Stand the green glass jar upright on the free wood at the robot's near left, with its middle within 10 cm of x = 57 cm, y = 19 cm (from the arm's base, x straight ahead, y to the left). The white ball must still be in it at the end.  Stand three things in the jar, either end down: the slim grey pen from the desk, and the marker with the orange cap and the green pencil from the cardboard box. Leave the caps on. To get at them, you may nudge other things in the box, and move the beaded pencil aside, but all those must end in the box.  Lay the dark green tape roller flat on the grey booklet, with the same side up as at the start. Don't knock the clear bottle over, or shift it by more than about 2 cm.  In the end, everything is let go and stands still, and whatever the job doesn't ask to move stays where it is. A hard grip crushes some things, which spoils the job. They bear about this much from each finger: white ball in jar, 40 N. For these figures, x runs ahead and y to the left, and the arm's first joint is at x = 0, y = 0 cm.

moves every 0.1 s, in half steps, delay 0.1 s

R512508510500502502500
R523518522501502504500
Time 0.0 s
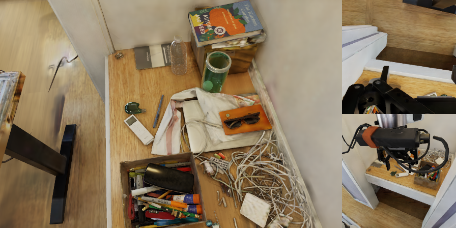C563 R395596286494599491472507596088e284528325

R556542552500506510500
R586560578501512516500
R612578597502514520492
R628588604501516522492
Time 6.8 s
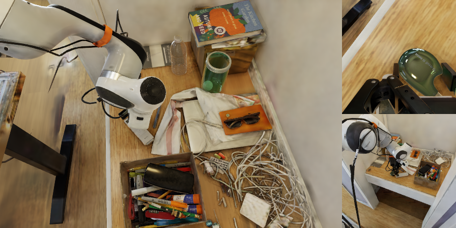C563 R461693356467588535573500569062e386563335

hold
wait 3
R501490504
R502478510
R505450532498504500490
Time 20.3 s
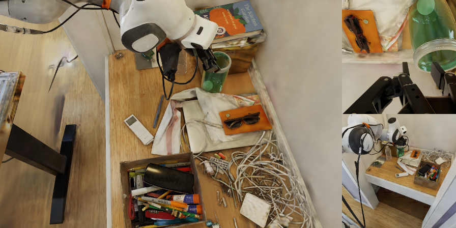C563 R538645370556582510484500599038e388571346

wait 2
R504506499
R508512500
R523526503
R538540504
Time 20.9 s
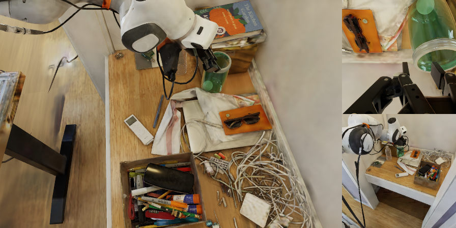C563 R538646370556582510483500599038e389573346

R540546504
R540548504
R534542505
R530534506
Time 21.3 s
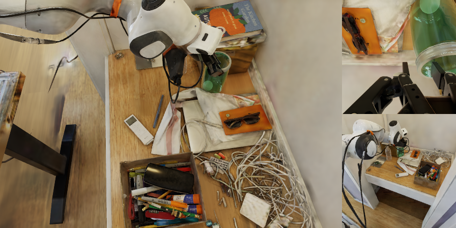C563 R543653371557582509483500599038e392582346

R522524508
R516516507
R509510506
R505504505
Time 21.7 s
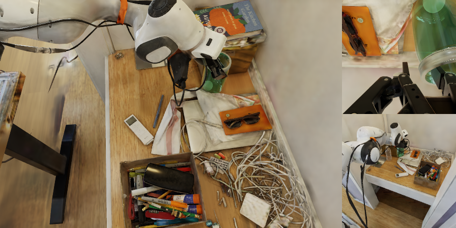C563 R546656371557581509483501599038e394589346

R501502504
R498502502
R496502503501502506462
R495504503501502506462
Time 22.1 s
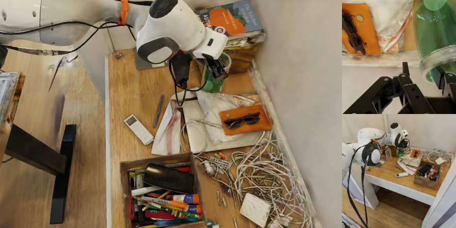C563 R547656371557581509483501599035e394591346

R496502503501502504465
R498502502502502502476
R498502500502502502486
R498502500500502502488
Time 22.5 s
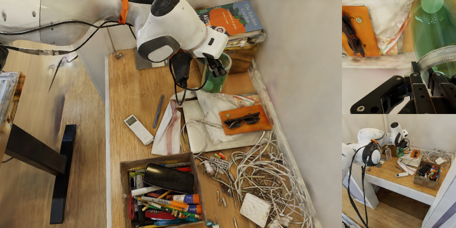C563 R546656371556582510483500599012e394592346

R498502500500502500488
R498502500500502500488
hold
hold
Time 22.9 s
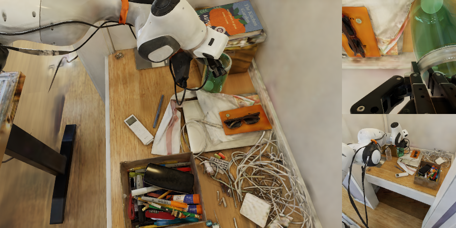C563 R546656371556582510484499599012e394592346

hold
hold
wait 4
R498492500
R498482498
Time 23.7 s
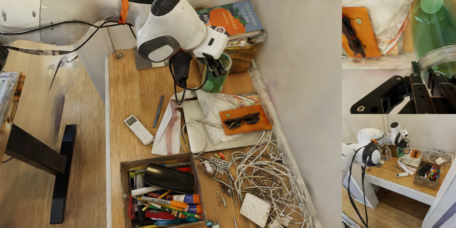C563 R546656371556582509484499599012e394592346

R497454496
R495426497
R488388492500496500490
R480356490
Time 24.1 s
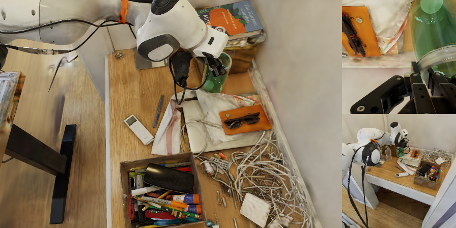C563 R547653371557582509484500599012e393588346

R449370482500484502490
R421398474498474502490
R402432473501468504490
R388454474500464502490
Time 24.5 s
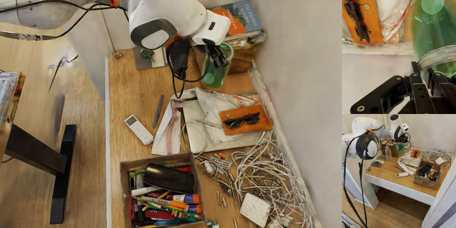C563 R542640368555582512478500598012e390575343

R379466480502462500490
R377468487502460498490
R374466496502458498490
R374462504499458496490
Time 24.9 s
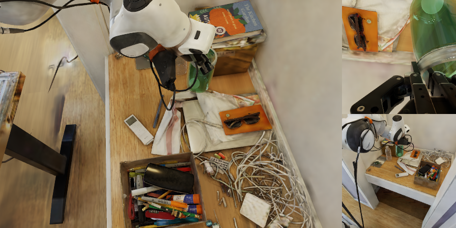C563 R528642364551583522463498593012e383559336

R381458509499460494490
R383456516499458494490
R386456522500458492490
R394458522500460492490
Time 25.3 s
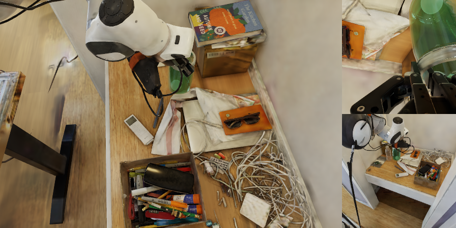C563 R512642366544584532446497584012e376549329

R399458525498460490490
R400460529498460490490
R407460532498462490490
R407460534498460490490
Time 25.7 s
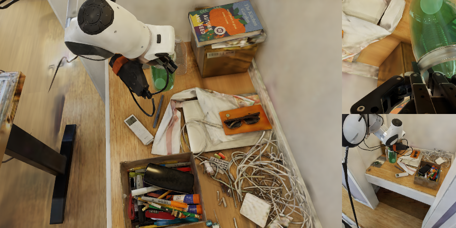C563 R500643370539584539433496575012e370543325

R405460534498460490490
R409460533498460492490
R407466534499460494490
R407472534499458494490
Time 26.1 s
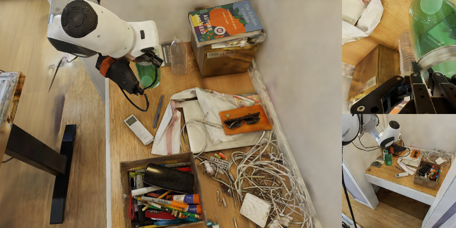C563 R485644376531583546420497560012e363538323

R414474530501462494490
R435492522500470492490
R458504515500478492490
R475512509498484492490
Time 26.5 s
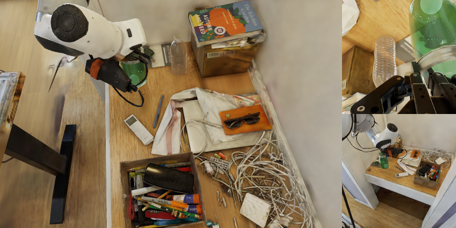C563 R474647379525583550413496549012e360536322

R489508508500488492490
R506502509502492489490
R516498509502494489490
R520494508502494489490
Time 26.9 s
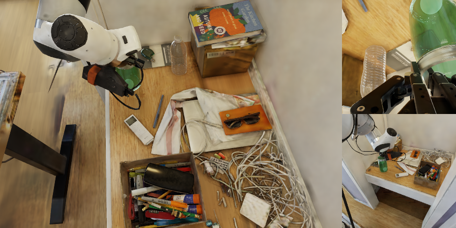C563 R469654379521584550411496545012e361537321

R522490508502496489490
R524488507502496489490
R524486509501496487490
R522490510502496489490
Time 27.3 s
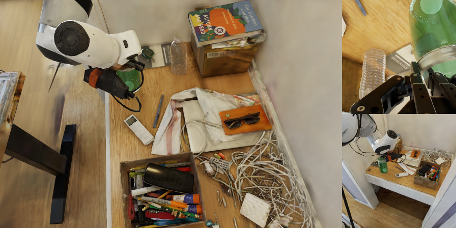C563 R469656379521584550411495545012e362538321

R522492508502496489490
R520492508502494489490
R520492508502494489490
R520492508502494489490
R520492508502496489490
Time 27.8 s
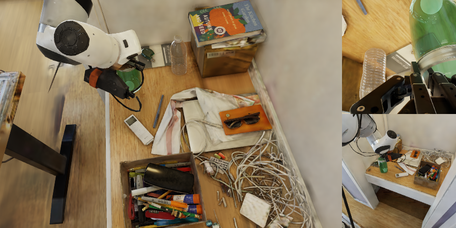C563 R469656379522584550411496545012e363538320

R520492508502496489490
R518494507502496491490
R513494503503498495490
R511494502
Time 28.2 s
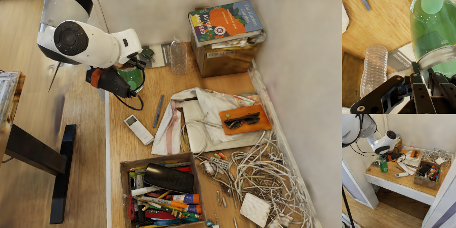C563 R471656380524583551410499544012e363538320

R509494502
R507494503
R505494503
R502494502
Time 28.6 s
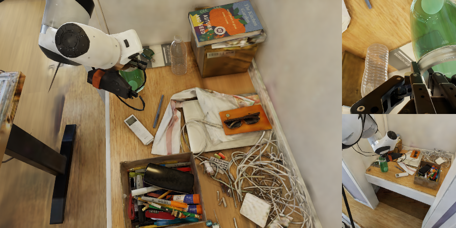C563 R472656380524582551410499544012e364539319

R500494502
R500494502
R500494502
R500494502
R500494502
R500494500
R500494500
R502494500
R502494498
R500494498500500500520
R500496498500500500520
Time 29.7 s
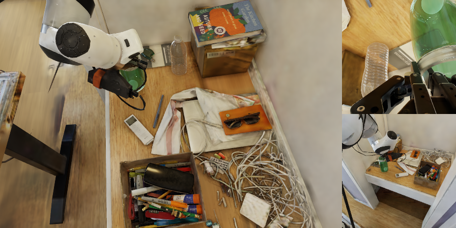C563 R472655380525582552410499544012e364539319

R498496498500500500520
R493502497498498500511
R489508496
R489510496
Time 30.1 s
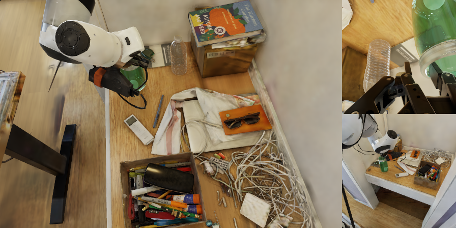C563 R473654381526581552410500544032e364539319

R489510496
R489510496
R491508496
R495504495
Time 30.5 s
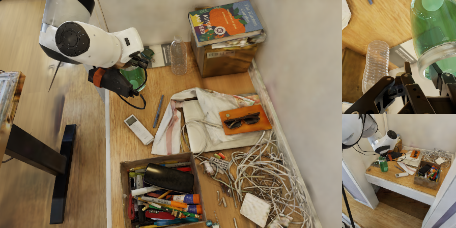C563 R472655381525582552410500544032e364539319

R497502495
hold
hold
hold
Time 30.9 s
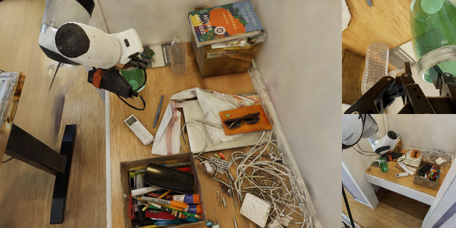C563 R472655380525582552410500543032e364539319

R498480498
R497462496
R499428484504514509500
R500398471508528519500
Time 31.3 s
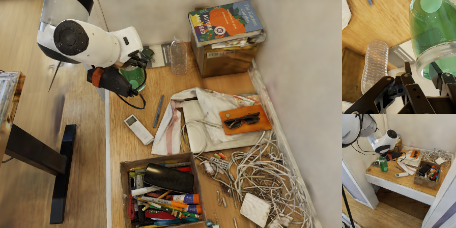C563 R472652380524582552410499543032e361537320

R506416452518558539500
R514444440526580556500
R519478435532596567500
R523504436536604572500
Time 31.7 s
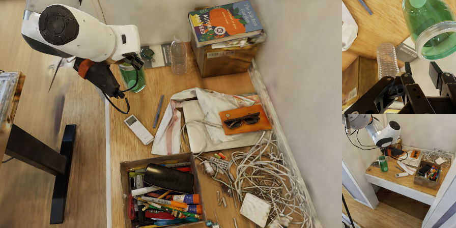C563 R471641370522584550431477568032e355533322

R528518441536608574500
R534524448536608574500
R537536453536608574500
R542548455536608574500
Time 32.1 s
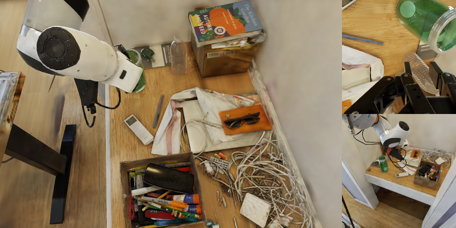C563 R472643358519584551488450586032e356534320

R544564454534610577500
R545576452534610577500
R545592452532608577500
R547602451531608577500
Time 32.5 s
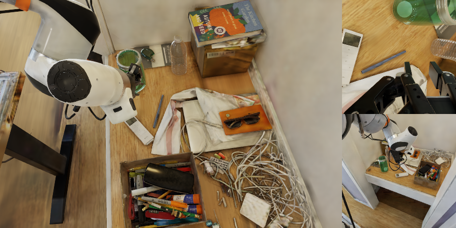C563 R475652347516583553552447567032e362538317

R547616449531608579500
R549626449529610580500
R549634451527606578500
R547638453524604577500
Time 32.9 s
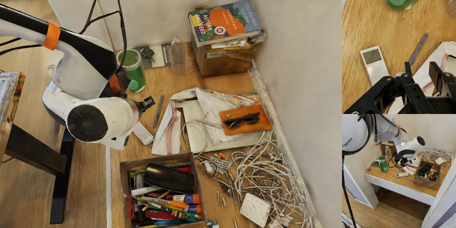C563 R477667336513582555593471521032e370546314

R544616468521584561500
R541594481516564548500
R536562497512540528500
R530536508510524516500
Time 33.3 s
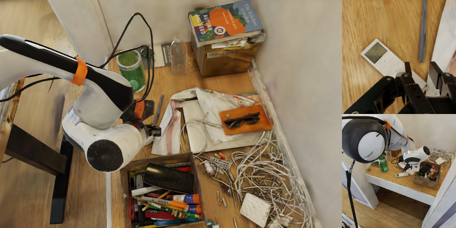C563 R479679330512582556599494488032e377554312

R526522515506514509500
R522518516506510507500
R518518517505508505500
R515520515505508505500
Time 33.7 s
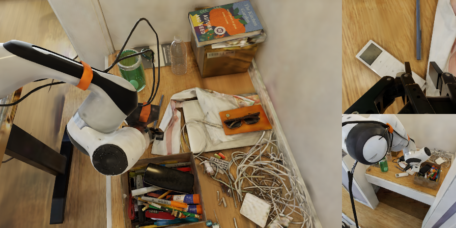C563 R481680330512581557598498482032e379557312

R513522512505506503500
R509518506
R507510503
R504502499
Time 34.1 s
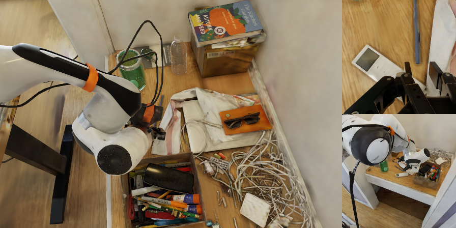C563 R483683332512580558598500480032e381559312

R502496498
R500494498
R496494501
R496496501
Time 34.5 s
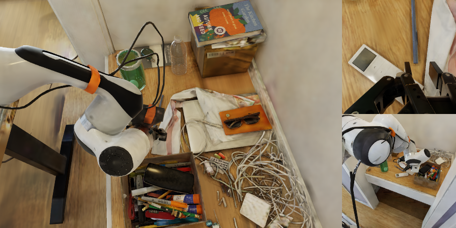C563 R484683331512580558598500479032e381560312

R494496501
R494496501
R494496501
R496496501
R496496501
R498504509498500500492
R499510515498500500492
R501522526498500500486
R505530532498500500492
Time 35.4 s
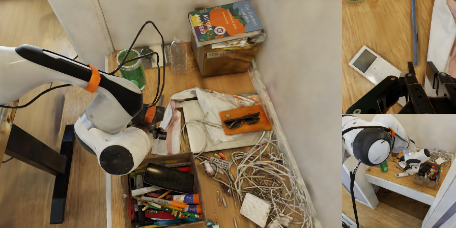C563 R483683333512580559598500480022e382560313

R507536531498502500494
R509538525
R513538516
R515536511
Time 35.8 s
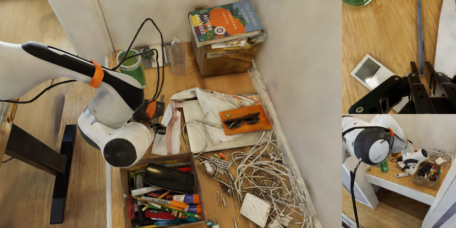C563 R483686337510580559598502481016e382560314

R516534509
R518532508
R520528506
R520526506
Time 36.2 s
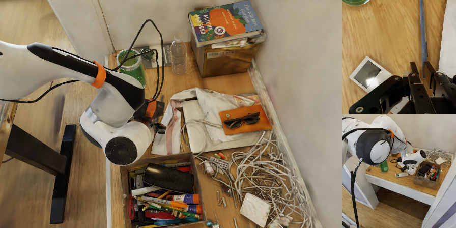C563 R482689339510580559598502481016e383562315

R522526506
R521524504
R521522504
R523520501
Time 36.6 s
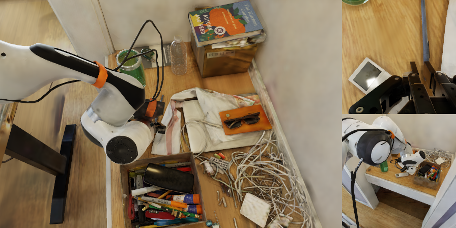C563 R482690340510580559598503481016e384562315

R523518501
R522516499
R518516500
R512516499
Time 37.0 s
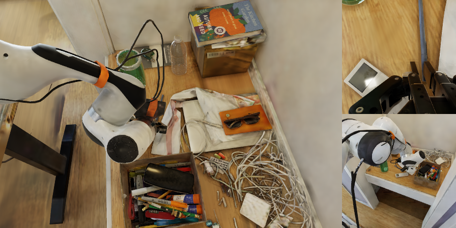C563 R484690340511581558598501480016e384563315

R504514499
R500514498
R496512499
R494510499
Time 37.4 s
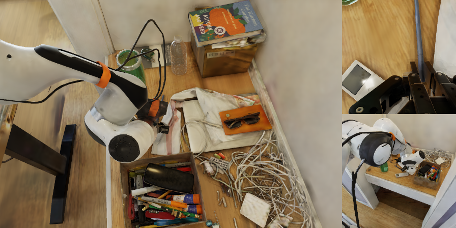C563 R486691340513581558598500479016e385564315

R494506499
R496496499
R496496499
R496496499
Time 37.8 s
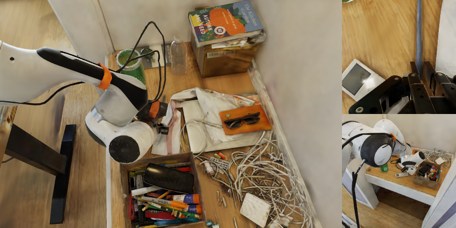C563 R485692340512581558598500479016e385565315

R496496499
R496496499
R496496499
R496496499
R496496499
R496496499
R496496499
R496496499500498500484
R496496499500498500484
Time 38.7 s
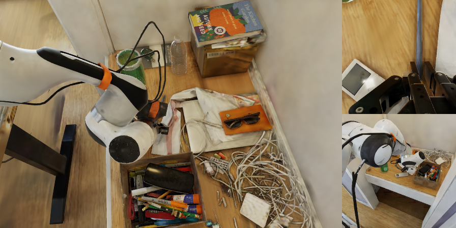C563 R485692340512581558598500479014e385565315

R496494499500498500486
R496492499500498500491
R496492499500498500491
R496492499500498500491
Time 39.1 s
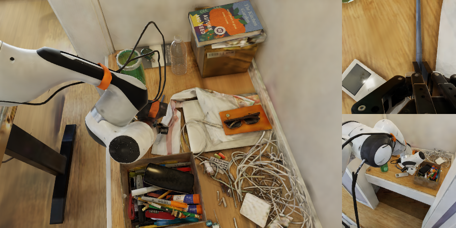C563 R485692340512581558598500479009e385564315

R496492499
R496492499
R496492499
R496492499
R496492499
R496492499
R496492499
R496492499
R492486502
R489480506
R483452516
R477424525
R475380528501490496491
R475348526500484492491
R476324513499458476491
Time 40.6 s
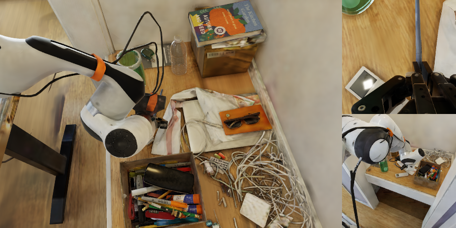C563 R485680343512580559598498482009e381558316

R478314505498434462491
R481316496499412447491
R483322489501402438491
R489330488504396432491
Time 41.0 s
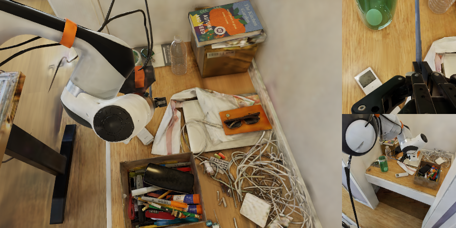C563 R483653344507578562595475521009e372547316

R496338493508394429491
R497356505509394425491
R497372517511394424491
R490394533512396422491
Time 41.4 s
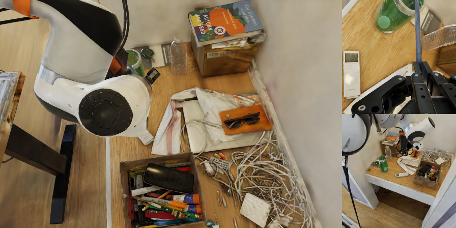C563 R481630343501574567556444561009e367543314

R487410544514396419491
R480426553517398417491
R476438560519400416491
R472450569521402414491
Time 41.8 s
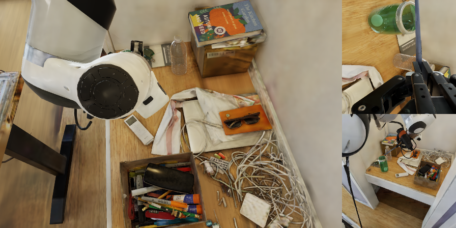C563 R478618351494570571493429570009e365542313

R467458576523404413491
R463468585526406411491
R456476593530406410491
R451486598532410409491
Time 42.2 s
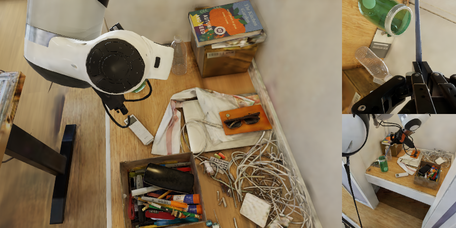C563 R473614363487566574433439543009e365541313

R448490601536412409491
R447492599536416409491
R453494596536422411491
R465494577531440426491
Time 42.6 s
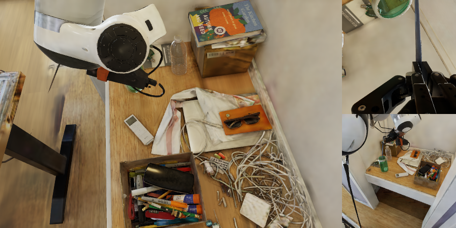C563 R464614379478560577404473494009e364540314

R479494557525458442491
R494492530517478462491
R505490513512492477491
R509490504507500486491
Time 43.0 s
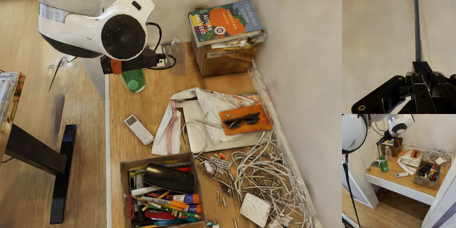C563 R460615386475558578404494474009e364540315

R511490502506504491491
R511490504506504491491
R511488504505506493491
R507490503503504493491
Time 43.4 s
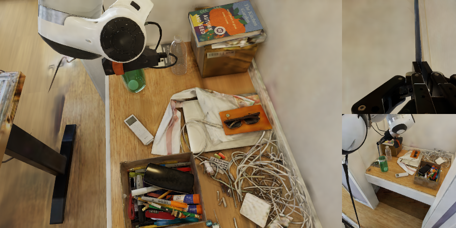C563 R461614386477557579404498474009e363540315

R504494501
hold
hold
hold
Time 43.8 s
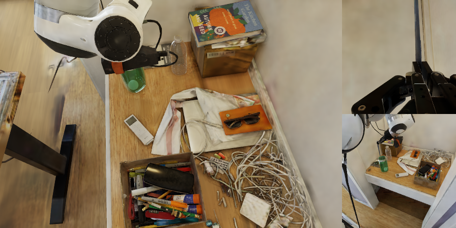C563 R461613386479557579403500475009e362539315

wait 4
R500512500
R498524500
R498554502
R497578505
